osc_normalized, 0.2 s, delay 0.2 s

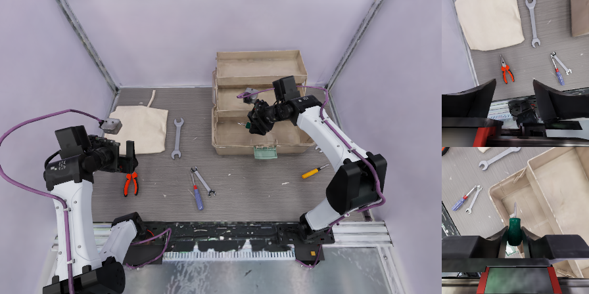R 357 -120 194, 30 65 -69, 90 -44 -2, 33. L 210 334 217, 65 -11 -75, -17 -99 0, 90. Camera -112 -5 864, 49 1 -87, 0 -100 -1

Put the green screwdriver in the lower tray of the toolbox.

[0.260, 0.107, 0.000, 0.010, -0.015, -0.015, 1.00, 0.000, 0.000, 0.000, 0.000, 0.000, 0.000, -1.00]
